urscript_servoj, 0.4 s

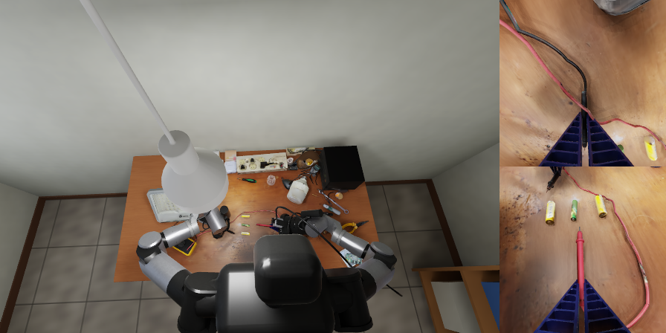R joints -25 -50 53 -101 -80 34 -144, 287 -45 16, 13 74 -66, 99 -17 0, 8. L joints -44 59 -63 -110 58 73 -39, 282 199 18, 1 0 -100, 91 -41 1, 9. Camera 61 51 1336, 40 0 -92, -4 -100 -2
servoj([-0.4414, -0.8763, 0.9335, -1.7550, -1.3912, 0.6018, -2.5050]) # right
rq_move(236) # right
servoj([-0.7635, 1.0215, -1.1059, -1.9278, 1.0084, 1.2738, -0.6772]) # left
rq_move(234) # left

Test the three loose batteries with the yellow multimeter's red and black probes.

servoj([-0.4448, -0.8868, 0.9377, -1.7536, -1.3883, 0.6024, -2.4987]) # right
rq_move(255) # right
servoj([-0.7545, 1.0293, -1.1138, -1.9225, 1.0000, 1.2651, -0.6640]) # left
rq_move(255) # left
